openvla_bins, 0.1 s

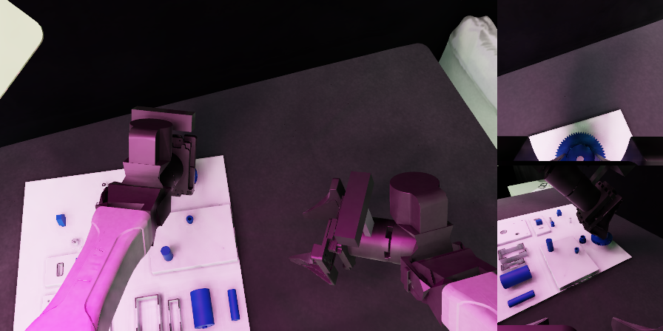R 87 114 687, -86 -8 50, 33 -84 44, 73. L -129 16 798, 9 -32 94, 99 11 -5, 30. Camera 769, 1 -46 -89

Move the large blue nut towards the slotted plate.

128 128 128 128 128 128 255 118 129 125 130 126 124 2
